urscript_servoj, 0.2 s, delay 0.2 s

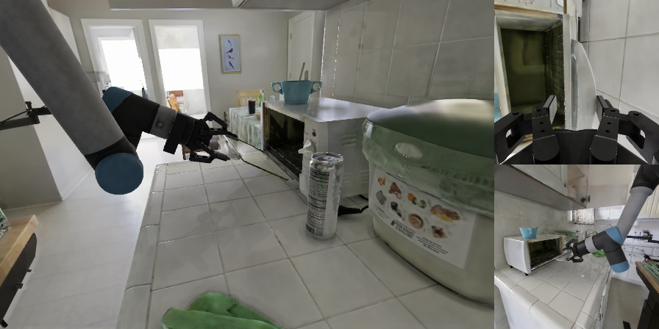R joints -177 -53 125 -224 -102 96, 629 112 112, 87 -17 -47, -46 9 -88, 48. Camera 411 -460 305, 40 84 -37, 90 -44 -4
servoj([-3.0945, -0.9200, 2.1892, -3.9142, -1.7833, 1.6809])
rq_move(110)

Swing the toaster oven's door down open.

servoj([-3.0874, -0.8363, 2.2013, -4.0063, -1.7878, 1.6848])
